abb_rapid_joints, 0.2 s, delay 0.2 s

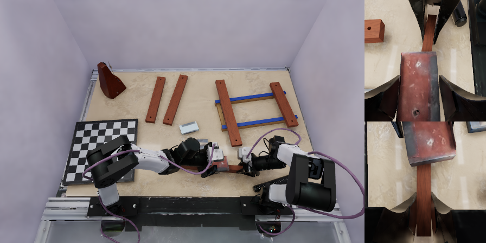R joints -13 76 22 -46 -55 -103, 148 -215 29, 8 82 -56, 100 -10 1, 20. L joints -63 103 43 33 20 12, 160 -117 66, 8 -90 -44, -100 -8 -3, 62. Camera -159 -1 963, 51 2 -86, 0 -100 -3
T_ROB_R: MoveAbsJ [-13.0,76.3,22.4,-45.6,-55.1,-102.7], vmax, fine, tool0;
T_ROB_R: g_MoveTo 19.9;
T_ROB_L: MoveAbsJ [-63.1,103.4,43.0,32.8,19.7,12.1], vmax, fine, tool0;
T_ROB_L: g_MoveTo 62.5;

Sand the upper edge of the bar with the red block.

T_ROB_R: g_MoveTo 0.0;
T_ROB_L: MoveAbsJ [-61.6,102.7,40.1,32.7,19.9,12.2], vmax, fine, tool0;
T_ROB_L: g_MoveTo 21.7;
